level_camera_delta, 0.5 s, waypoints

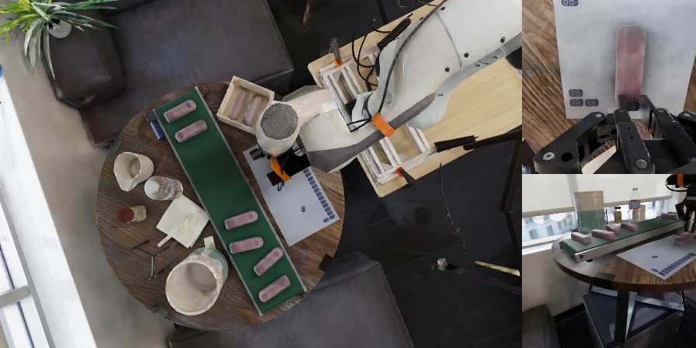R 31 914 144, 0 100 0, -87 0 -49, 16. Camera 963, 0 100 8, 100 0 0

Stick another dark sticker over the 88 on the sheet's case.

R503508496500501500484
